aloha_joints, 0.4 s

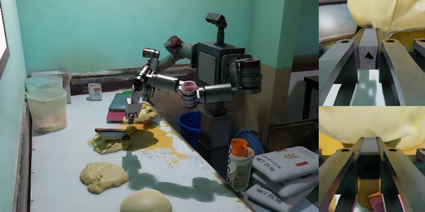R joints 132 -51 -92 -127 68 117 17, 330 -265 184, 38 37 -85, 70 -71 0, 0. L joints 6 98 -35 -25 -83 73 50, 506 -2 181, 0 -56 -83, -100 2 -1, 0. Camera 943 1674 907, -32 -88 -34, -94 35 0
[0.099, 1.708, -0.610, -0.428, -1.442, 1.267, 0.869, 0.00, 2.310, -0.896, -1.614, -2.220, 1.195, 2.036, 0.297, 0.00]

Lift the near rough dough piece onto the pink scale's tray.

[0.165, 1.748, -0.563, -0.592, -1.363, 1.115, 0.581, 0.00, 1.968, -0.600, -1.386, -2.055, 1.364, 1.716, -0.033, 0.00]
